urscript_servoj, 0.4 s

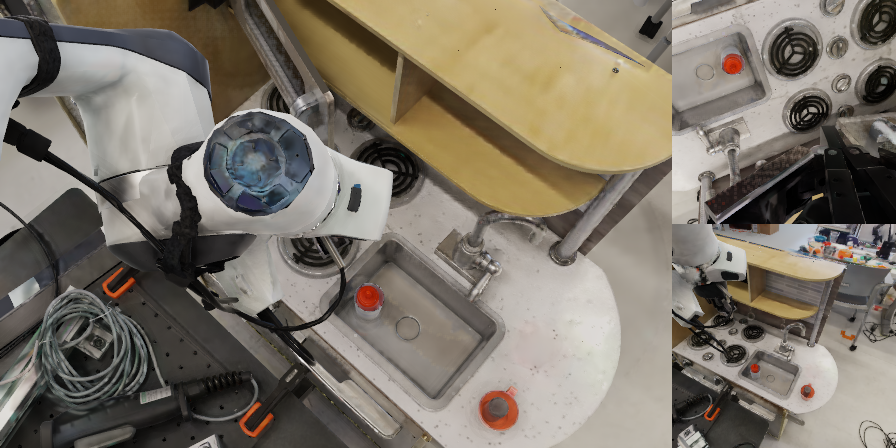R joints 14 -4 -18 -151 34 160 -23, 487 -24 345, 28 21 -94, 17 95 26, 0. Camera 267 -284 1062, 29 29 -91, 71 -71 0
servoj([0.2384, -0.0748, -0.3122, -2.6280, 0.5865, 2.7918, -0.3971])
rq_move(255)

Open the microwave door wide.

servoj([0.1803, 0.2238, -0.3383, -2.2849, 0.9877, 2.5404, -0.6691])
rq_move(254)
